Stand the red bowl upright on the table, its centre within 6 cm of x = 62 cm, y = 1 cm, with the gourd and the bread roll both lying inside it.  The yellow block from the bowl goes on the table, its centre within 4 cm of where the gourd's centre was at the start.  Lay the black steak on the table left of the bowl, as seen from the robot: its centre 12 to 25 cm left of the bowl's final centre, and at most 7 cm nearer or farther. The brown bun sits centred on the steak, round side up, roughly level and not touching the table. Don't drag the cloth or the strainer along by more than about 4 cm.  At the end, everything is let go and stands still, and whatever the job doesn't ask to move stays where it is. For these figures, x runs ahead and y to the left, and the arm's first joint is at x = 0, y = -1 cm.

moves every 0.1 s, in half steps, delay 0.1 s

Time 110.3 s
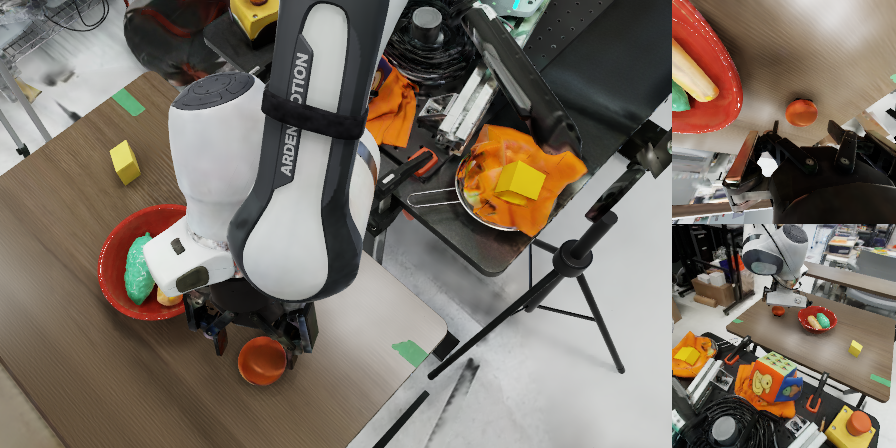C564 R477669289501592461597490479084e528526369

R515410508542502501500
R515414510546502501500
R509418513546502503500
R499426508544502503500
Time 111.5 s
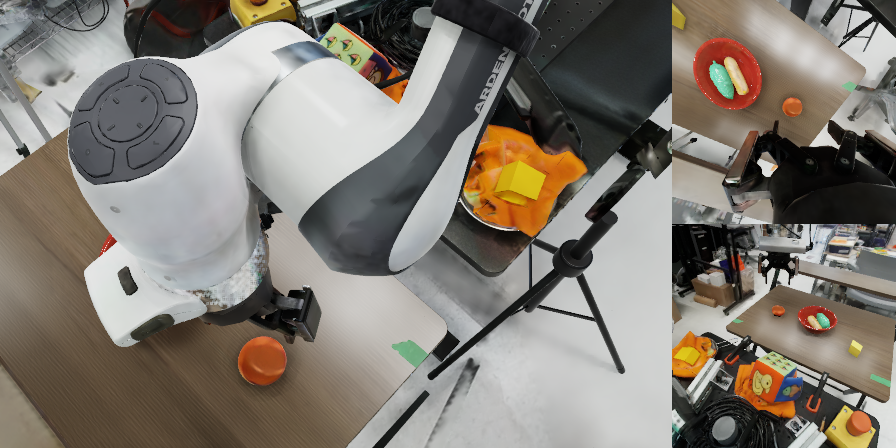C564 R480645292502600499597498476084e546518370

R491506487
R493504493
R494500497
hold
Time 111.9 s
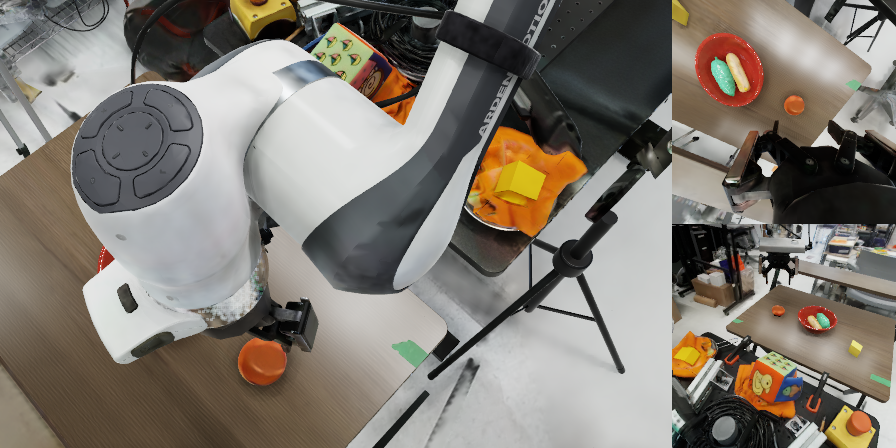C564 R479646291500600501597500477084e546520368

hold
R504496502
R504498502
R504498502
R504498502
R504498502
R504498502
R504498502
R504498502
R504498502
R504498502
R504498502
R504498502
R504498502
R504498502
hold
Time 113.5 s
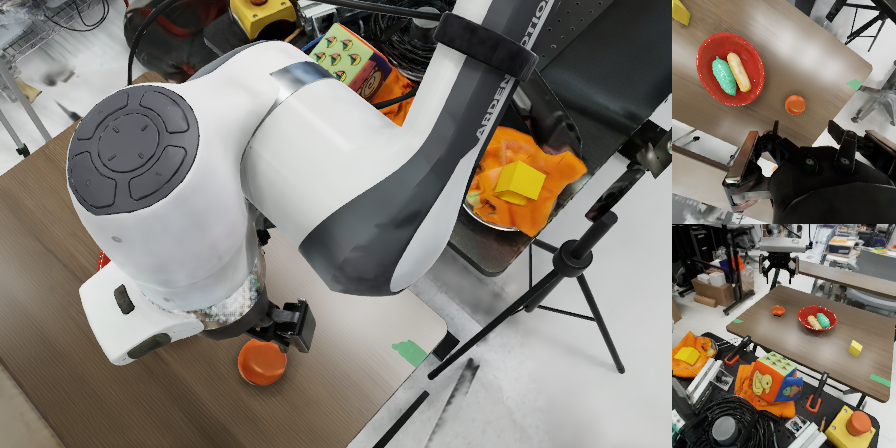C564 R479646291500600500597500476084e546520368

hold
hold
hold
hold
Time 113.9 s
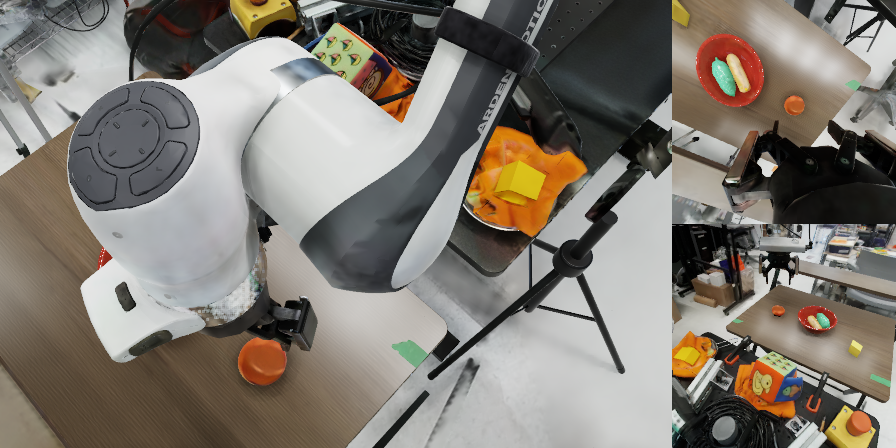C564 R479646291501600500597499476084e546520368

hold
hold
hold
hold
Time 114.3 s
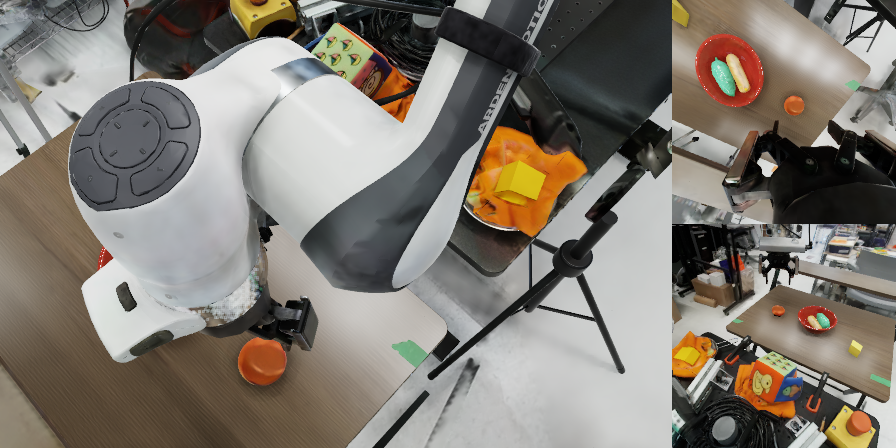C564 R479646291501600500597499476084e546520368

hold
hold
hold
hold
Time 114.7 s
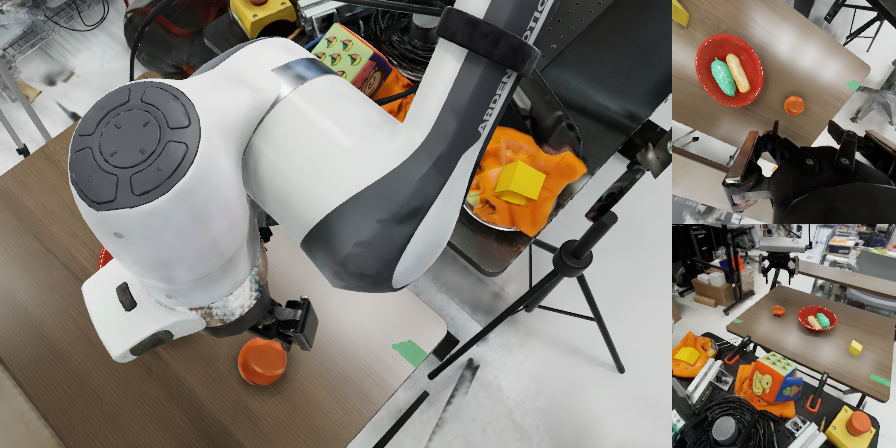C564 R479646291501600500597499476084e546520368

hold
hold
hold
hold
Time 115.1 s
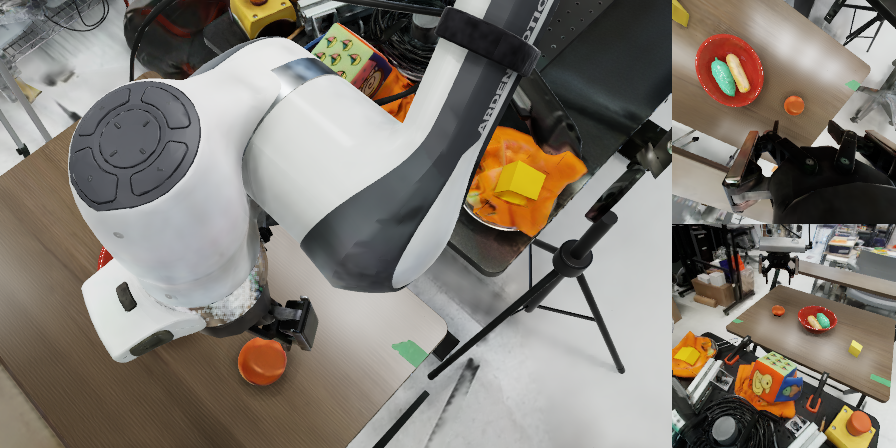C564 R479646291501600500597499476084e546520368

done
